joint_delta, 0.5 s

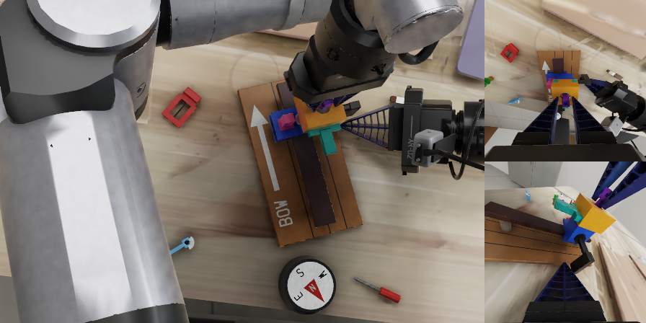R joints -45 -36 71 -50 -157 52 114, 343 -13 23, -1 93 -36, 88 18 44, 0. L joints -80 39 -73 -89 87 82 1, 340 48 134, -9 -4 -99, 36 -93 0, 29. Camera 126 220 847, 17 -10 -98, 9 -99 12

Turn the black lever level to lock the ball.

R461554498607500546503500 L500501501499501500500499
